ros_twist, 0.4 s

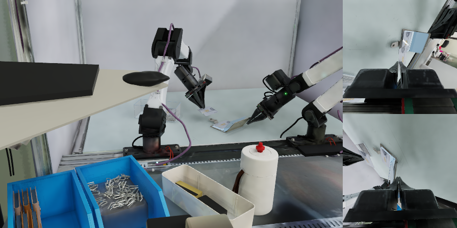R 156 -111 44, 45 53 -72, -47 -54 -69, 0. L 288 56 75, -35 -59 -73, -56 -49 66, 3. Camera -1033 393 534, 93 -14 -35, -15 -99 0

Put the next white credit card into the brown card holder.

right_twist: {linear: {x: 0.000, y: 0.000, z: 0.000}, angular: {x: 0.00, y: 0.00, z: 0.00}}
right_gripper: {position: 0.000}
left_twist: {linear: {x: -0.030, y: -0.059, z: -0.042}, angular: {x: -0.06, y: 0.06, z: -0.16}}
left_gripper: {position: 0.000}
